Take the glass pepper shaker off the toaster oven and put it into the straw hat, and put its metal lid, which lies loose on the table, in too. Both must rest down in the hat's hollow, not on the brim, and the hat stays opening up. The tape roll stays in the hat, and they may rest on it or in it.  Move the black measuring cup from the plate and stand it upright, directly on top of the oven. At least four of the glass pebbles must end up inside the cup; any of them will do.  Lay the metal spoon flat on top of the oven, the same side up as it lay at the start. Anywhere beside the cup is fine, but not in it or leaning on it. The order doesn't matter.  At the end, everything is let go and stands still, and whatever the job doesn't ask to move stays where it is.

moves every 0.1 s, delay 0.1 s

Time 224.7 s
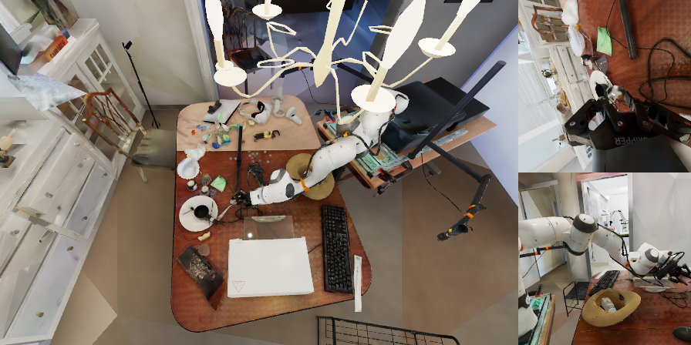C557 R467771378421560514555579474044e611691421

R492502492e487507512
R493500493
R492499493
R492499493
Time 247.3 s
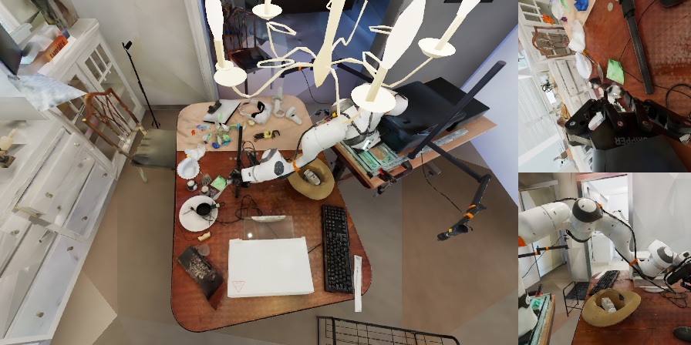C557 R461768408427565519558575468044e603675430

R520497503502502495490
R517497503502502496490
R514497503502501497490
R511497504
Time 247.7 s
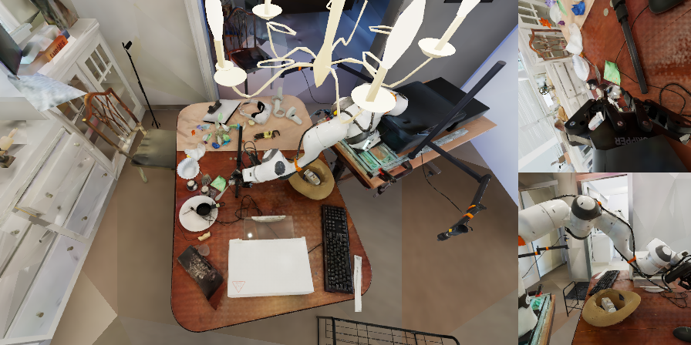C557 R464768407429568520560573467044e604672430

R510497504
R509498505
R508497504
R507497503
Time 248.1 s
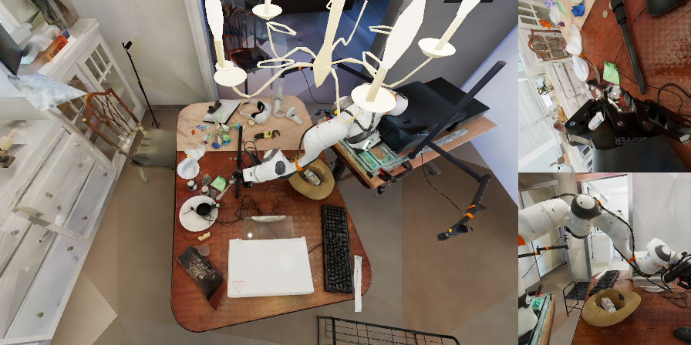C557 R464768408430568521561572467044e604671429

R505497502
R503498501
hold
hold
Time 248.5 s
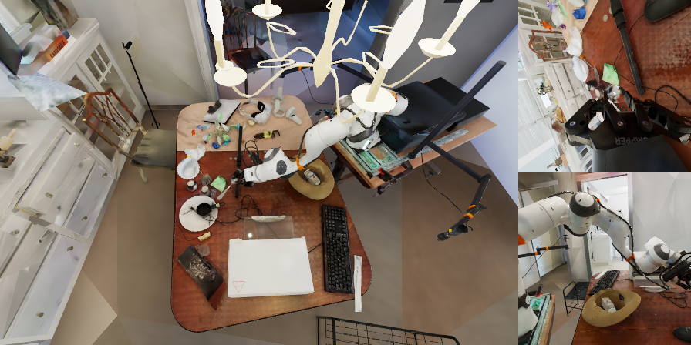C557 R466767408431569522562572469044e605669429

R498501501
R498501500
R498501500
R498501499
R498501499
R498501499
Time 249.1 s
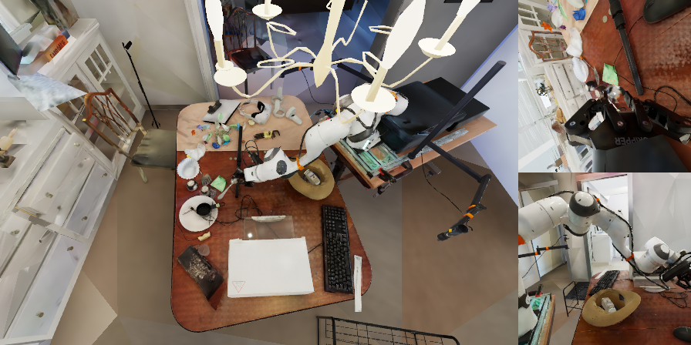C557 R466767408431569522562572468044e605669429

R498501499
R498501499
R499502496
R501503493
R503504489
R504504487
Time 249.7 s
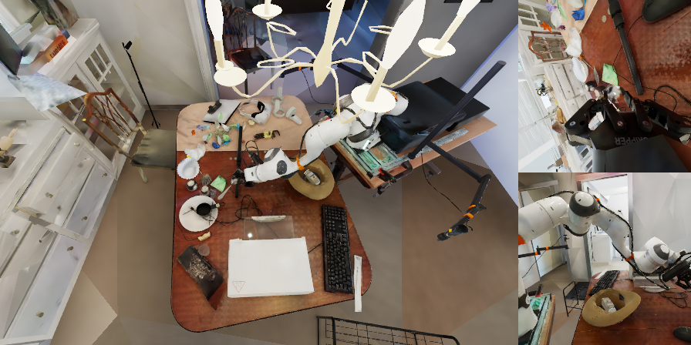C557 R467768408431569522562572468044e605669429

R504504486
R504504486
R503503486
R503503486500499502490
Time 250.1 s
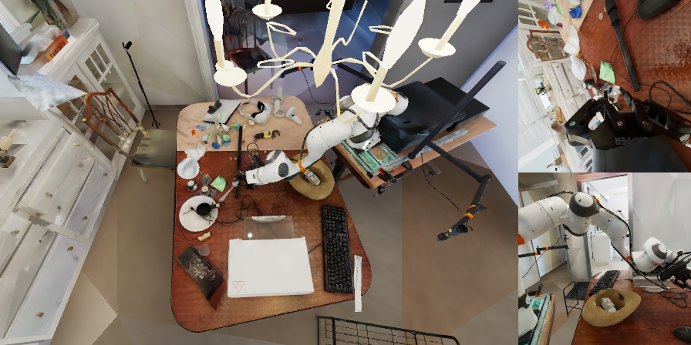C557 R469768404431569521562572468044e606669428

R503502485500499503490
R504502485501498503490
R504502483501498504490
R504501483501497504490
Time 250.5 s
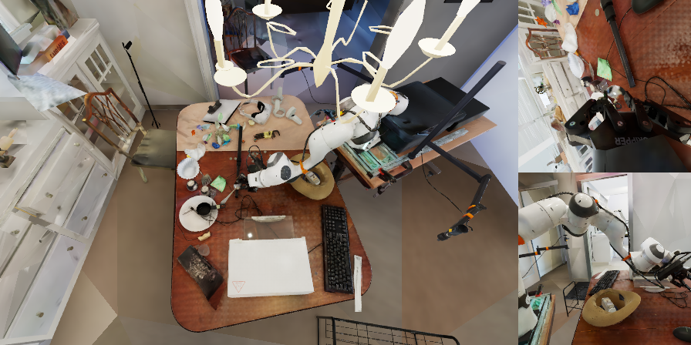C557 R471769400431569521562572468044e608669426

R503501482501497505490
R502501482501497505490
R501501481501497505490
R499502479501496505490
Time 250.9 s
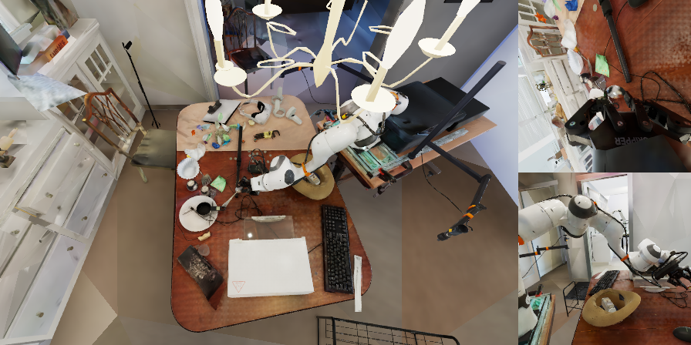C557 R474770395429567520561573469044e610671423

R496502478501496505490
R494501478501496505490
R491501478501496506490
R490501478501496506490
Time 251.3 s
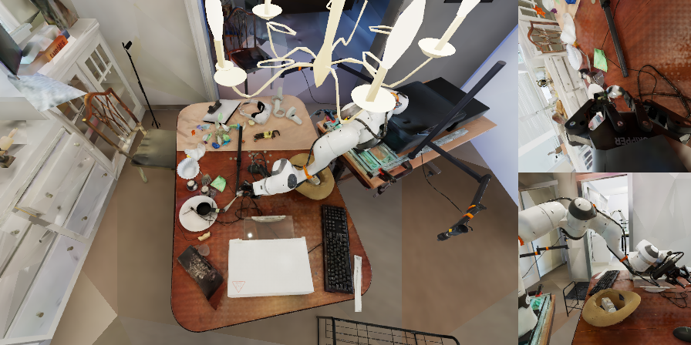C557 R475770390427566518560575470044e612673422

R488502478501496506490
R488502478501496505490
R486502478501497505490
R484502479501497505490
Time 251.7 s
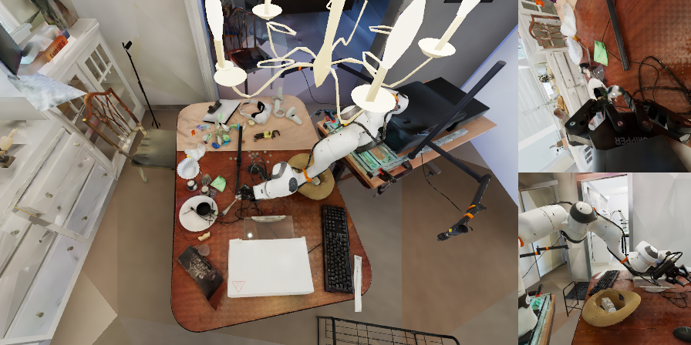C557 R474771384424563516558576472044e612677421

R482502479501497505490
R481502481501497505490
R484503485501497504490
R485503486500497504490
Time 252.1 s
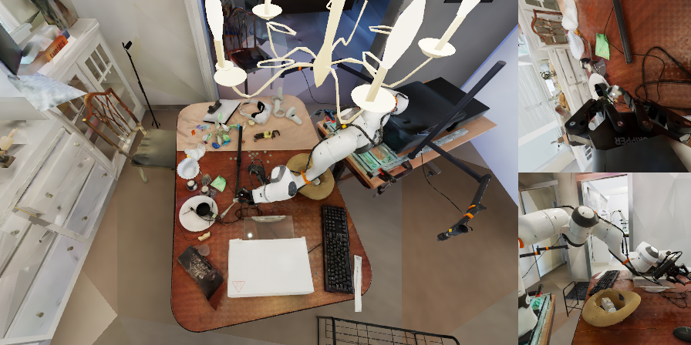C557 R471771380422561515556578474044e610681422

R486504487500497504490
R487503487500497503490
R489503489501498503490
R489503489501498503490
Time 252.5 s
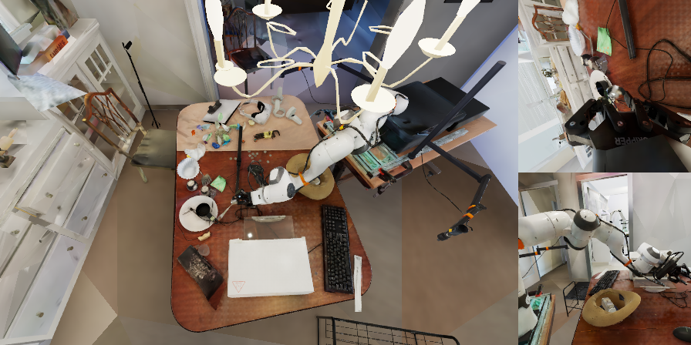C557 R468771377421560514555579475044e608685424

R489503488501498503490
R489504488500498503490
R491504490500498502490
R494505492
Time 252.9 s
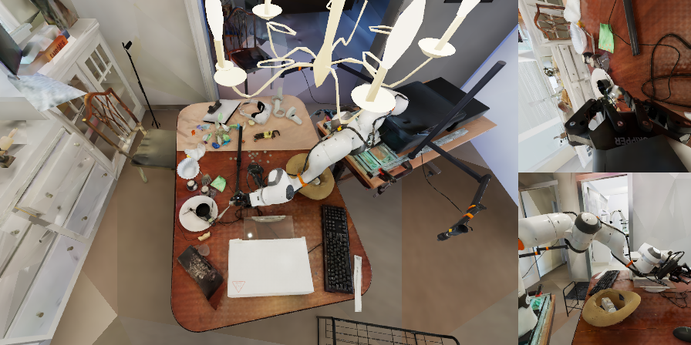C557 R466771376420558514554580475044e607688425

R496505493
R498504494
R499504494
R499504494
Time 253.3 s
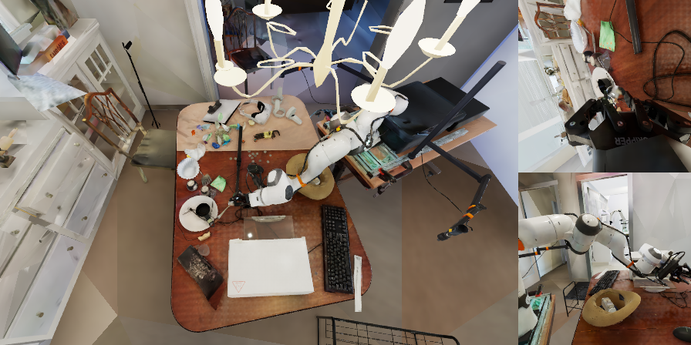C557 R465771375419557513553581475044e606690426

R499504495
R499503497
R498502499
hold
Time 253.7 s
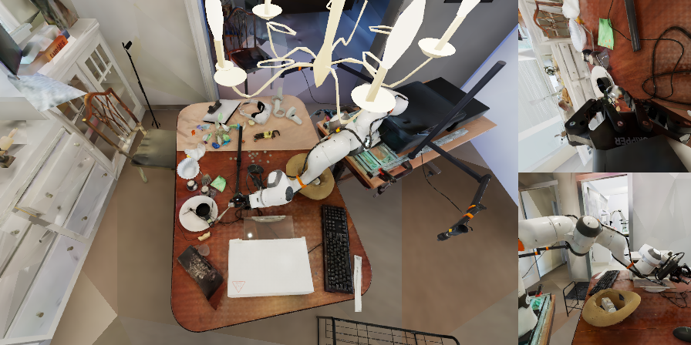C557 R465772374419557513553581475044e606692426

R499499501
R500498501
hold
hold
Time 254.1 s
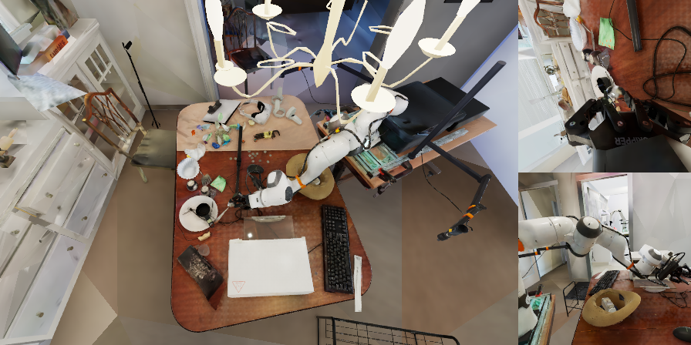C557 R464772374419557513553581476044e605693427

hold
R504496506501500500490
R507493512
R505490516505498502490
R504487519508497504490
R502485520510496505490
R501485519511495506490
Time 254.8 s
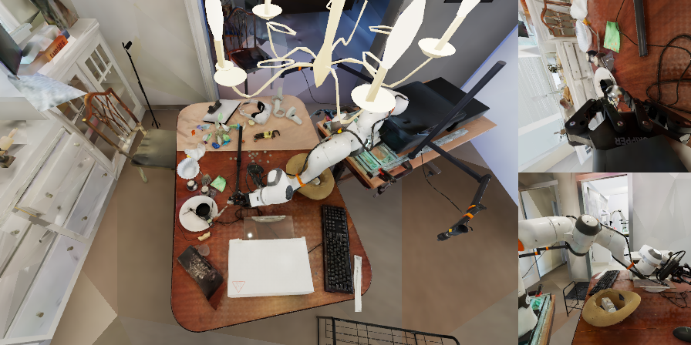C557 R463770377417554514551584482044e607691425

R498486519512495506490
R496488518511496506490
R493491517511495506490
R490493516511494506490
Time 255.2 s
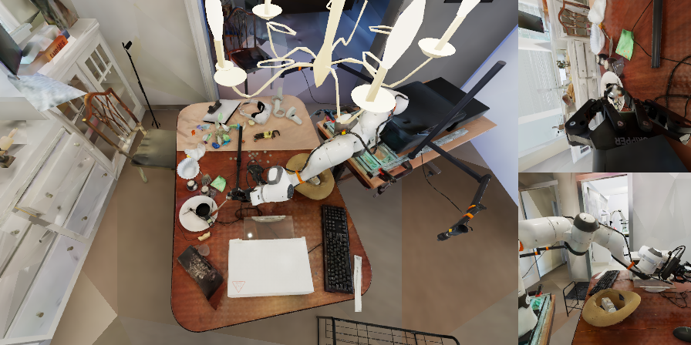C557 R461765382413547517546588495044e609690423

R487496514511494506490
R485498513511494506490
R484499509511493506490
R482500506511492506490e485513515
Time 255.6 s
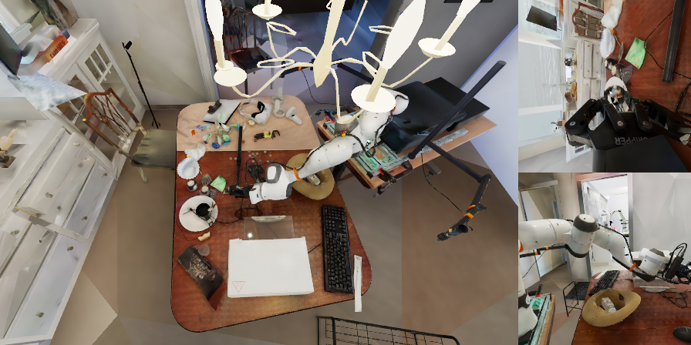C557 R457763387410540519541591507044e609692424

R481503505510492505490e482514519
R479503506508494505490
R483508504504496504490
R488512500502497503490
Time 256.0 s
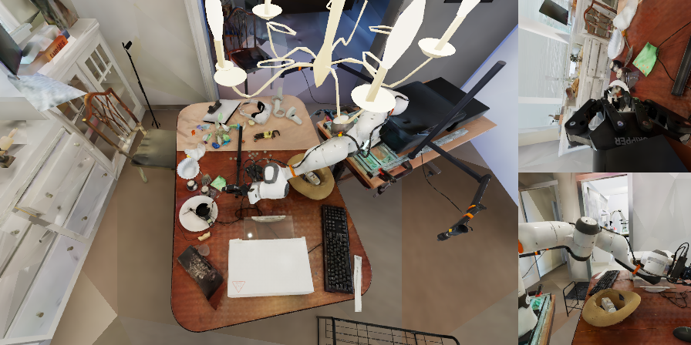C557 R453763390408534517537591519044e605696427

R492515496501498502490
R495515495
R496512495
R497508496
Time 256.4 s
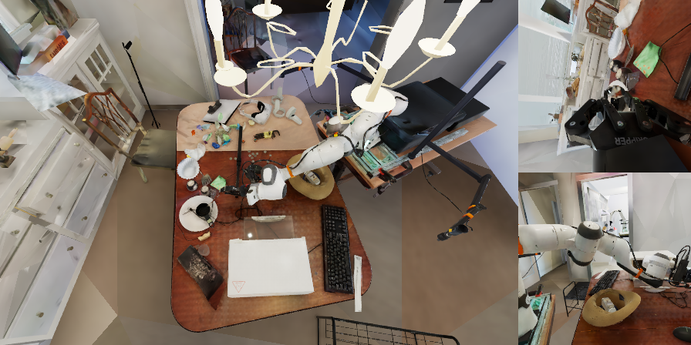C557 R451767390407532517535591521044e602700431

R497505498
R499502500
R501502502
R504502503e500490497
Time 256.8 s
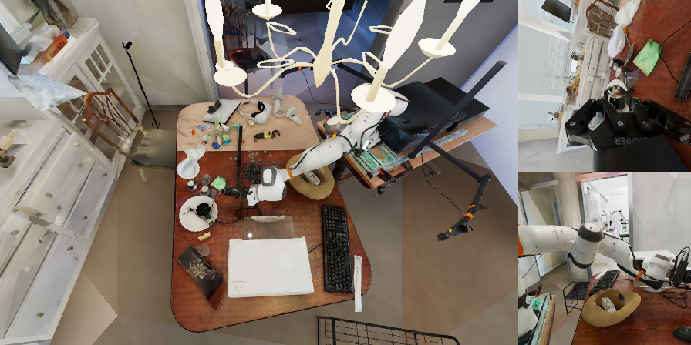C557 R450768389407532516535591522044e601702432

R506502504e502487495
R507502505
R507499506
R507499506
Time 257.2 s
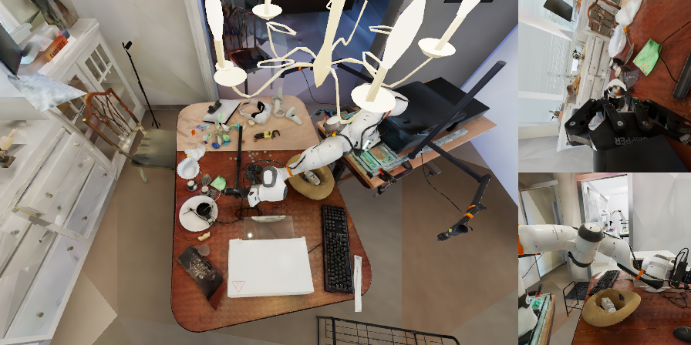C557 R451769389406530515533591523043e602701432

R507500505
R507501503
R506501503
R505501503
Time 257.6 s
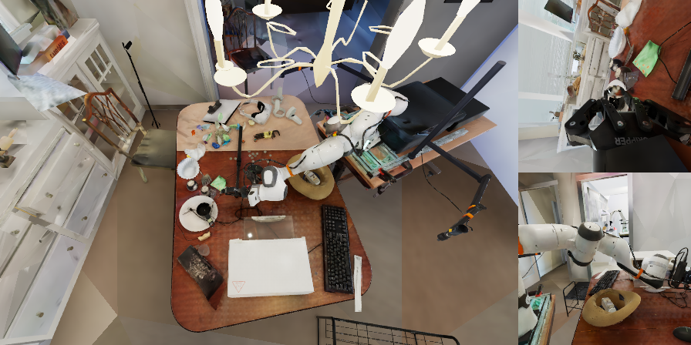C557 R451768389406530516533591523043e602700431

R504501504
R503501504
R502502504
R501502503
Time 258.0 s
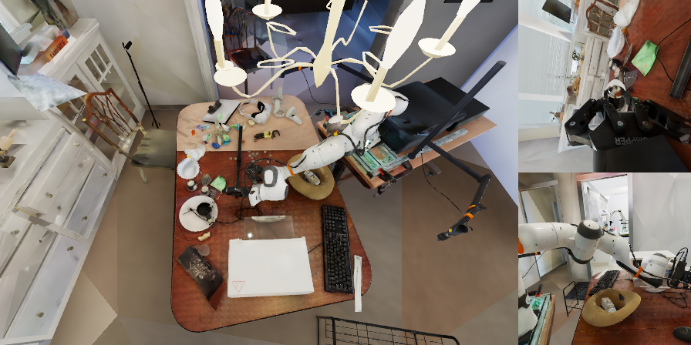C557 R453768390406531516534591521043e603698430

R500502502
hold
hold
hold
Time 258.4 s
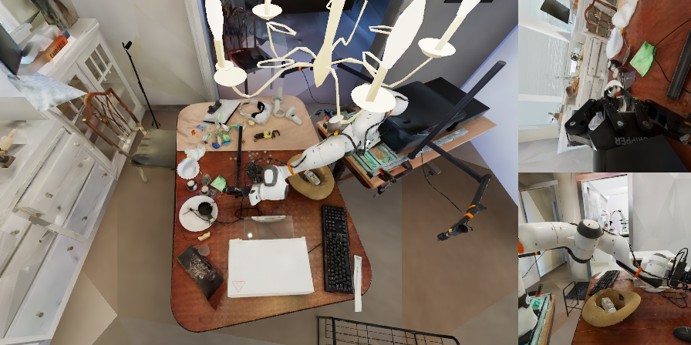C557 R453769391407532516535591521043e603697429

R498499499
R498499499
R498499499
R498499499
R498499499
R498499499
R496499498
R494498497
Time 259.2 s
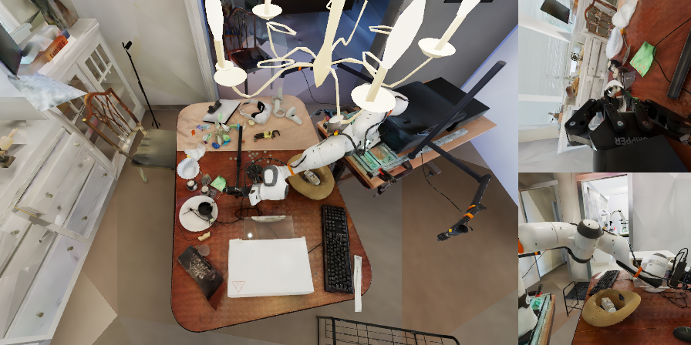C557 R453769390407532516535591521043e603697430

R493493497
R493489498
R497486498499501500490
R502483497498502499490
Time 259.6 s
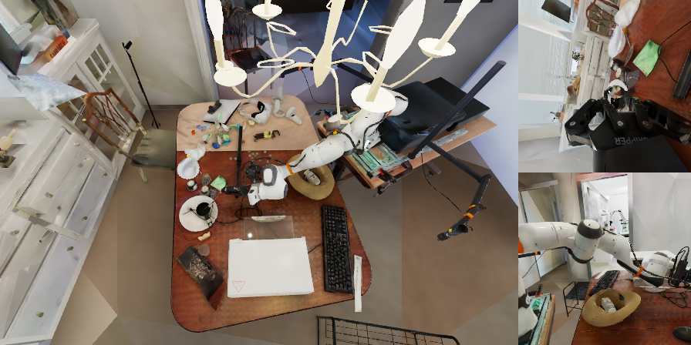C557 R451766390406531515534592521043e602697430

R507487495495505496490
R512492495491507494490e503474493
R517497496489510492490
R518500497488511491490
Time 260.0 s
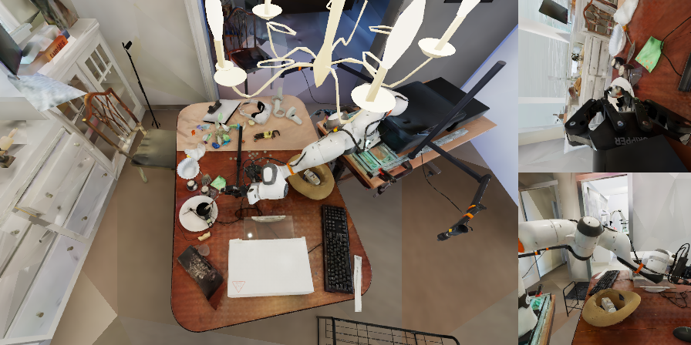C557 R452763387407534515536592513043e602694430

R518501498488511491490
R519503500488511490490
R519505501487512490490
R520506502487512489490
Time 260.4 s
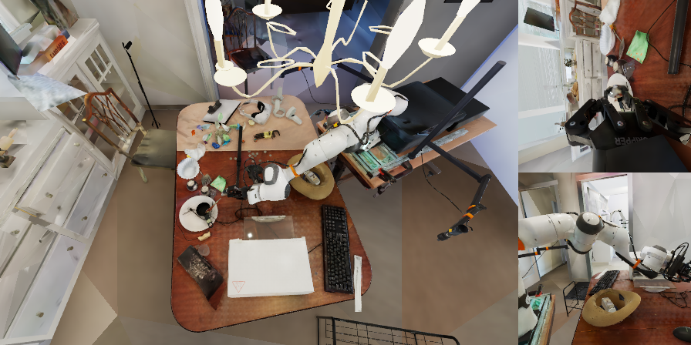C557 R456762384411542518543590498043e603688429

R520506502487512489490
R520506502487512489490
R520507502488512489490
R521508502488512489490
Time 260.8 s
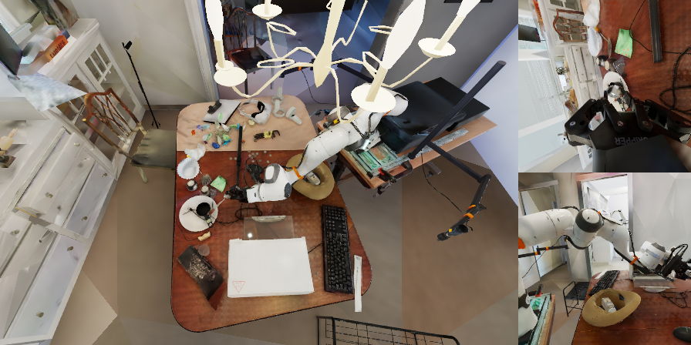C557 R460762381416552519548585480043e603684429

R521510503488511489490
R521511503488511489490
R520513504487510489490
R519515505487510490490
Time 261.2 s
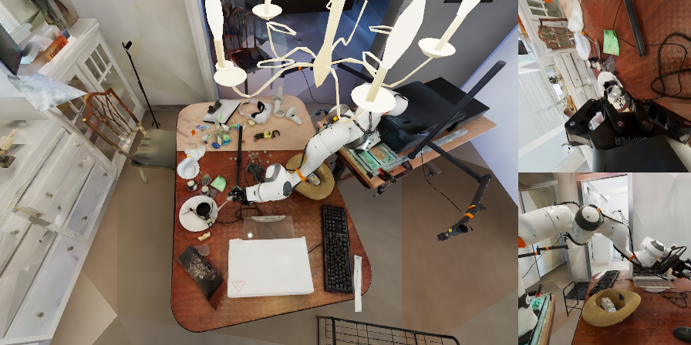C557 R464763379422560518552578465043e603681429

R518517505486509491490
R518518505485508492490
R517520504484507493490
R515520505484507494490
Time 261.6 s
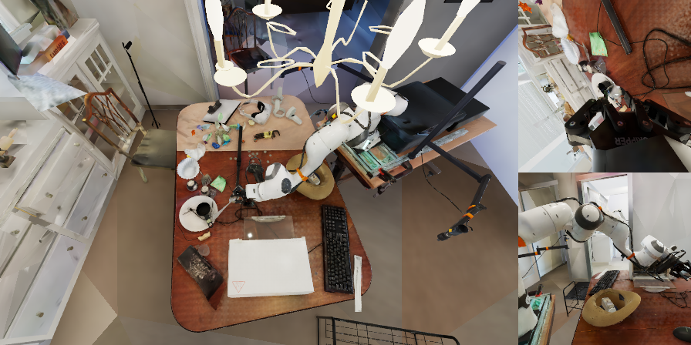C557 R467766378427567514554569451043e602678430

R514520506484507494490
R514520507484507494490
R513520507483507494490
R513519507484507494490
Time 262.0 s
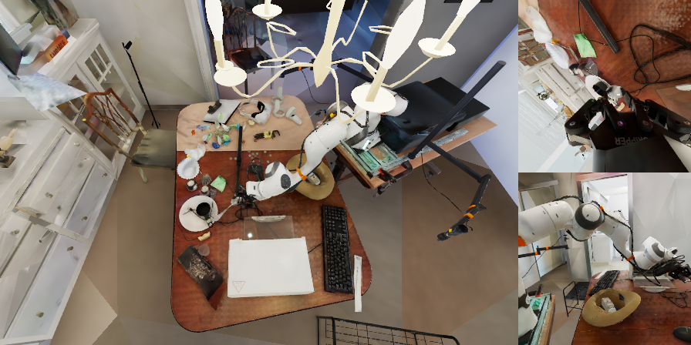C557 R469771377430571506554558439043e601677431

R513519507484507493490
R513518506484507493490
R513518506484506494490
R512518506484507494490
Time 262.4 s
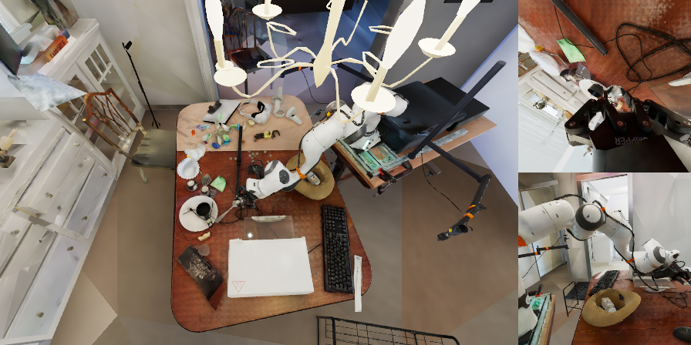C557 R471775376433574495553543427043e599677433

R512519507484507494490
R512519507485507494490
R512520507485507494490
R511520506485507494490
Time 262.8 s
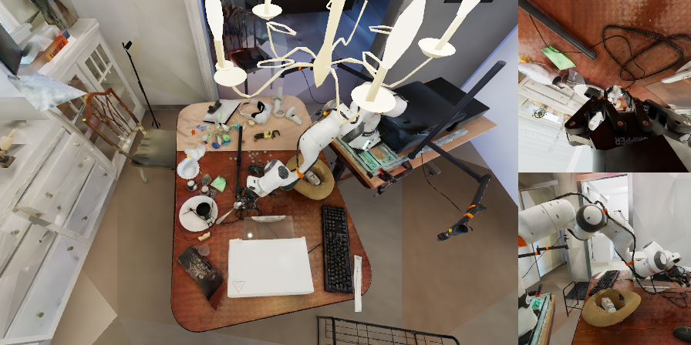C557 R473779375435575486551529419043e597678436

R511521506485507494490
R510522506485506494490
R507523505486506495490
R504524505487506496490
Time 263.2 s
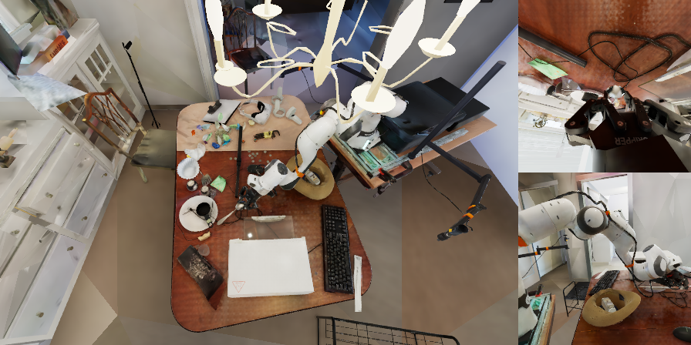C557 R474782375438575479549516414043e595679438

R498523502489505497490
R493521498492504498490
R492517497494503499490
R489514496496502499490
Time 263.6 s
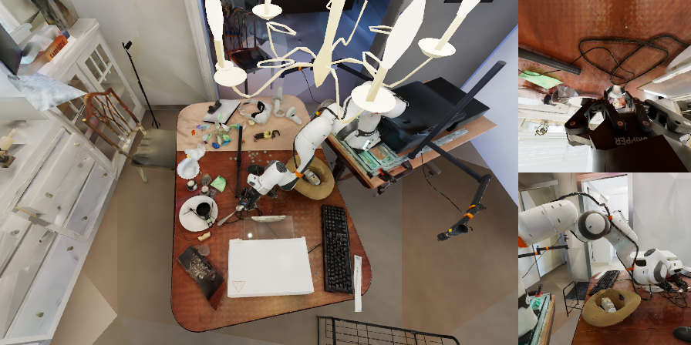C557 R474785374439574473547506412043e593682441

R489514497497502500490
R488515498498502500490
R491516500
R492517500499501499490
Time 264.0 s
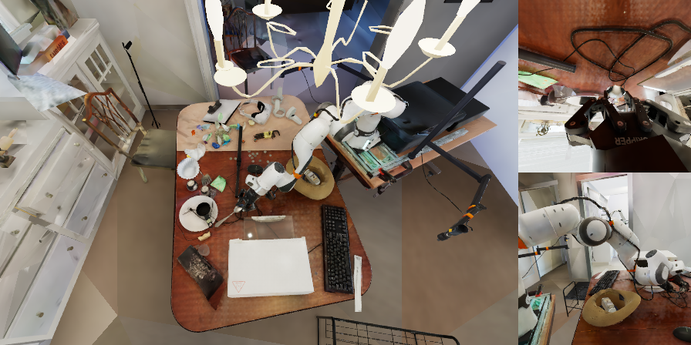C557 R472785372438572470546503411043e592687443

R492517500
R491517500
R491517501500501499490
R494517502
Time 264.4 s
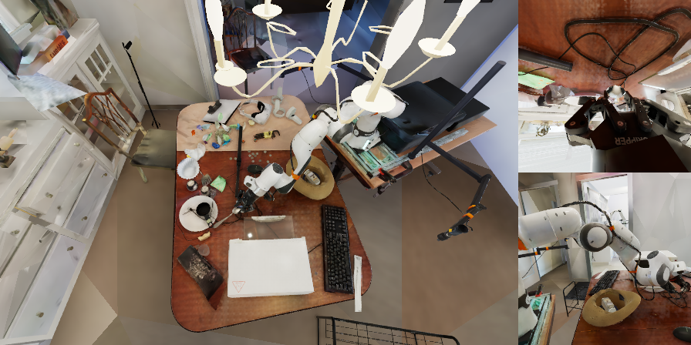C557 R469786370438572469546501411043e591691444

R497517503
R499516504
R500515504
R501513504
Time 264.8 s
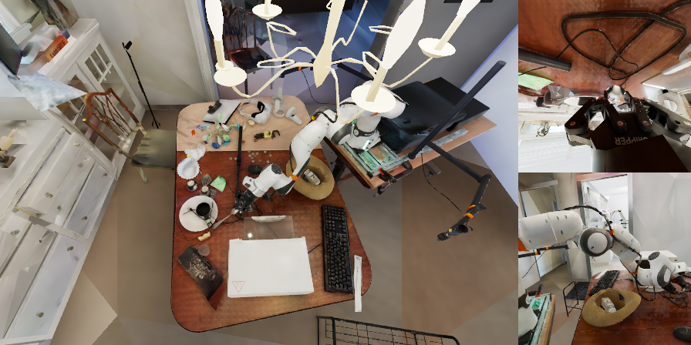C557 R468787370438571468545500411043e591695445

R501509502
R501504501
hold
hold
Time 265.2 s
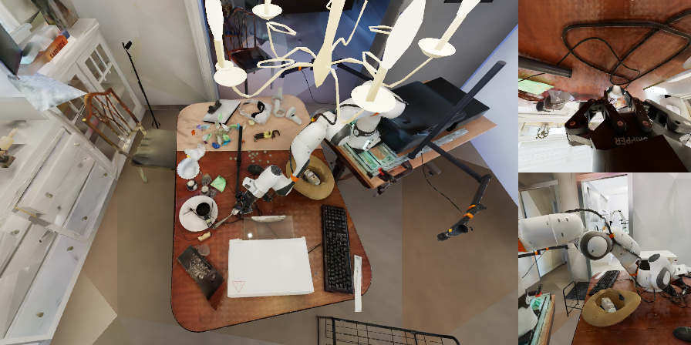C557 R468790371438572469545501411043e592697445

hold
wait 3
R499499499500501500490
R497498497
R494497495499502501490
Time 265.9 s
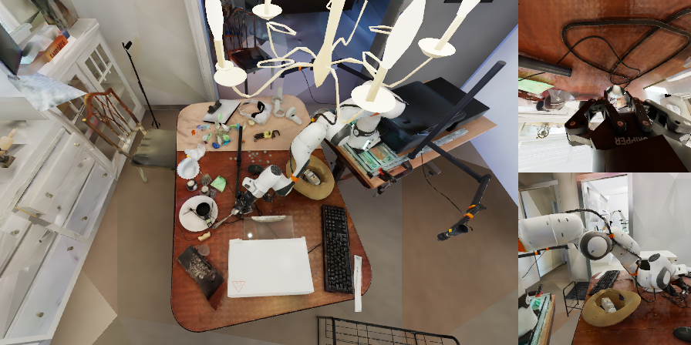C557 R468790370438572469545500411043e592697445

R493496494499503501490
R493497494499503502490
R493498495499503502490
R494499497499502502490
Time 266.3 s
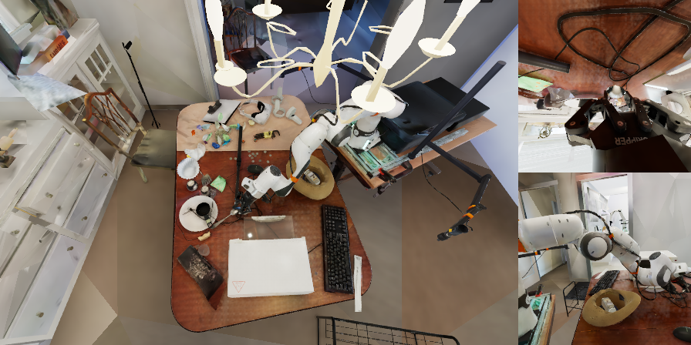C557 R467788369438572470543500410043e592698444

R496501498498502502490
R496501500499502502490
R497502501
R497501500
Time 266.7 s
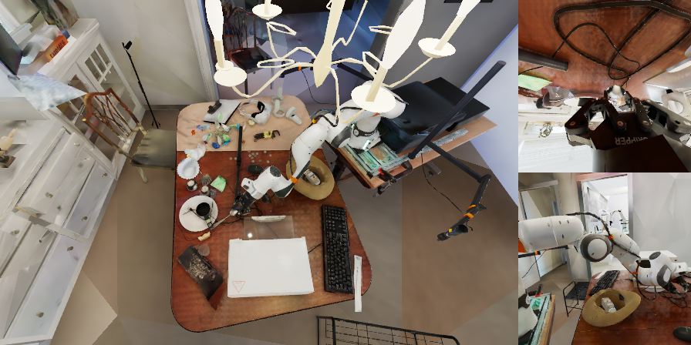C557 R466788368437572470543501410043e593700444

R498501500
hold
hold
hold
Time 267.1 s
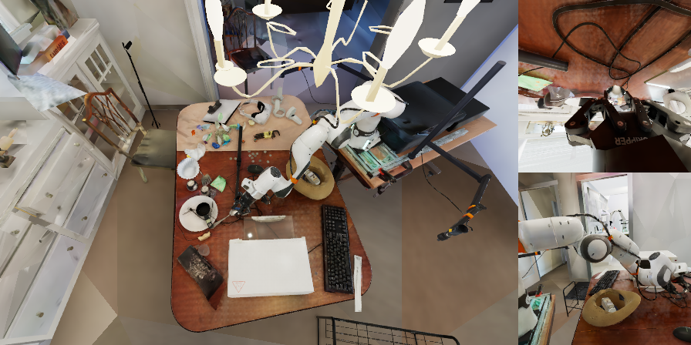C557 R466788369436571471542501409043e593701444

hold
hold
hold
hold
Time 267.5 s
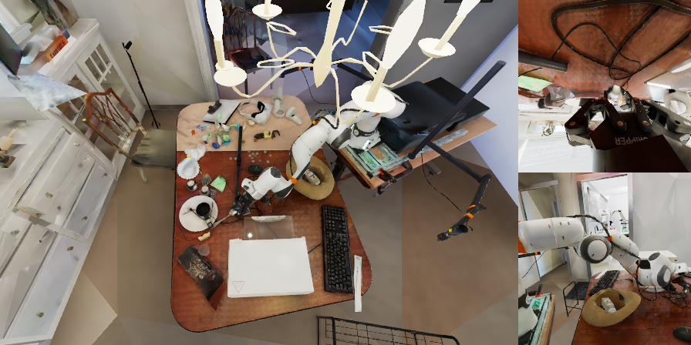C557 R465788368436571471541500409043e593702444

R499498500
R499496499
R498496501499500501490
R497496502
R496498504
R495499506
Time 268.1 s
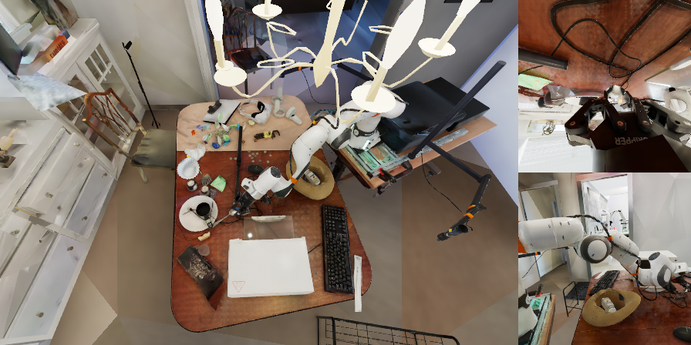C557 R465787368435570471541500409043e593702444

R495497506
R496496505
R498495503499499501490
R500493502
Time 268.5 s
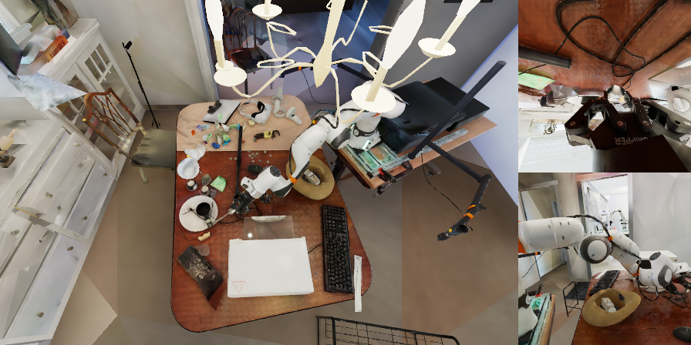C557 R464787370435570471541500409043e593702445

R501492502498499502490
R502492503
R502492506499499501490
R503491506499500501490
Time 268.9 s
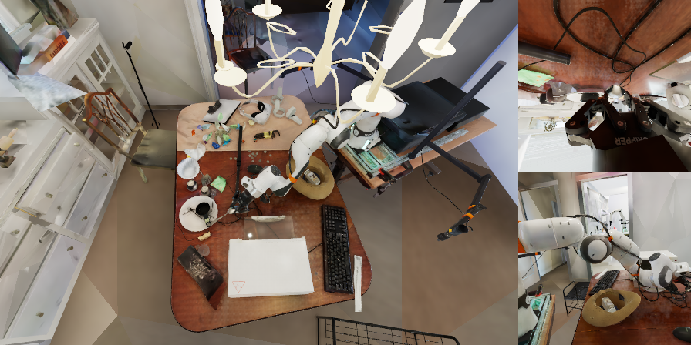C557 R463785370433567469541499409043e593702445

R503489507498500501490
R503487509
R503486510498500498490
R504486510497500497490
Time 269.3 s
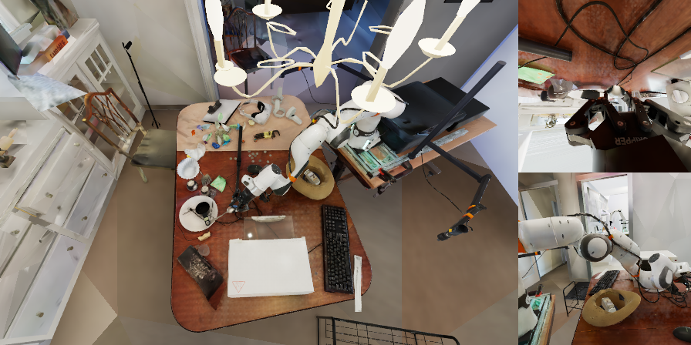C557 R462783370431564467542498409043e592700445

R504484511496500495490
R505485511495499494490
R506485510495498493490
R507484509495497493490
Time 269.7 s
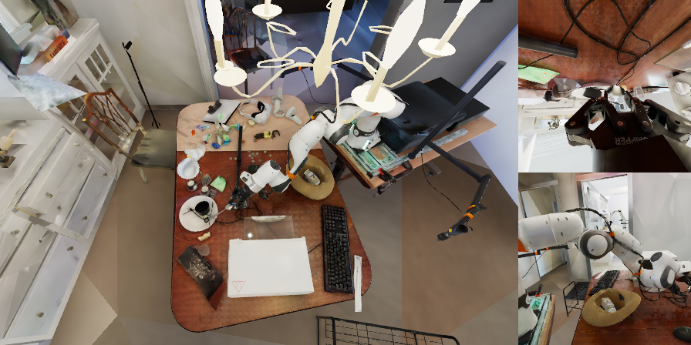C557 R461779374432564465539492408043e590696448

R509485507494496493490
R511485506494495493490
R514486505495495494490
R517487506496496495490
